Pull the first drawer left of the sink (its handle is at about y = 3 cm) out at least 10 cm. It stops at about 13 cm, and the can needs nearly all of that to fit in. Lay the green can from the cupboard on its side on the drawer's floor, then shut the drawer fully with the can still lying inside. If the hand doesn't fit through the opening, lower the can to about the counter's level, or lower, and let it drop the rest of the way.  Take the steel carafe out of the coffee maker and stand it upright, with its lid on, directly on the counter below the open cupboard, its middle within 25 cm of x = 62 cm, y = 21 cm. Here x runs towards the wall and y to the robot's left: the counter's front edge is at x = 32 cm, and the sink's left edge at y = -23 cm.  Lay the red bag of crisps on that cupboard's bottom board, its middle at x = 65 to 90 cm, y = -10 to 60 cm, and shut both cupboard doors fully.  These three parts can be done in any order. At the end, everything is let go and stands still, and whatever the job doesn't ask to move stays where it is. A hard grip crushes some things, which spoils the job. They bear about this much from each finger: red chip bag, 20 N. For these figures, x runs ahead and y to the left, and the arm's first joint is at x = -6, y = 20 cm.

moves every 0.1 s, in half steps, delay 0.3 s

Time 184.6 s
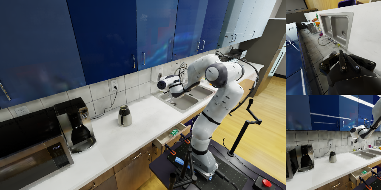C531 R566658544533552579446579470000e606565413

R555568517461514512500
R550560516468514510500
R556564514468516510500
R559570506465516513500
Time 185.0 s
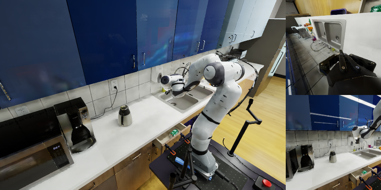C531 R572666544531568567441569458000e606565415

R555566505468514512500
R560566500470514512500
R564570493469516514500
R563572489469516514500
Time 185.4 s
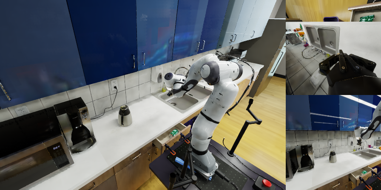C531 R578676543528580552436556448000e604565418

R566576479469516514500
R566578471469514514500
R568580463469514516500
R556562472476514512500
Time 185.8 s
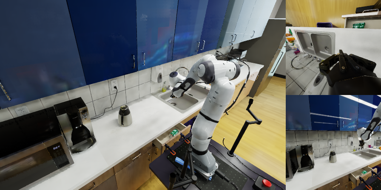C531 R585683541524588540431545443000e602565421

R556560470478514511500
R556562464480514513500
R560568455477514514500
R554558463482514512500
